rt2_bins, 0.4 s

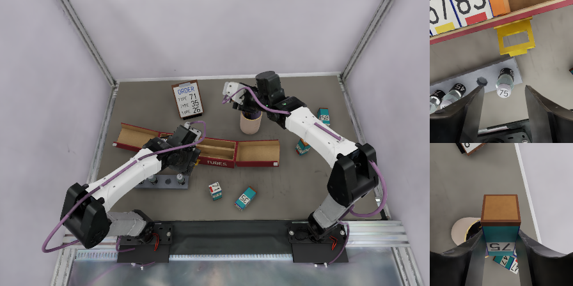R 433 -62 235, 62 57 -53, 76 -28 58, 35. L 222 169 113, 39 -8 -92, -41 -91 -10, 53. Camera -157 10 965, 49 4 -87, 0 -100 -5

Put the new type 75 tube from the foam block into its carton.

0 128 128 128 128 128 128 189 129 131 128 129 129 130 105
